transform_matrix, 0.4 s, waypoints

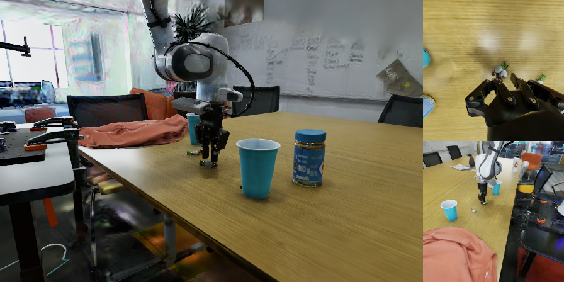R 570 -64 27, -2 3 -100, -15 99 3, 37. Camera 158 -759 267, 50 83 -23, 86 -51 0
matrix: -0.989 -0.150 -0.020 0.570 -0.150 0.988 0.031 -0.064 0.015 0.034 -0.999 0.027; gripper: 0.037

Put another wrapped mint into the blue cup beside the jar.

matrix: -0.985 -0.171 0.003 0.575 -0.171 0.985 -0.007 -0.068 -0.002 -0.007 -1.000 0.016; gripper: 0.036
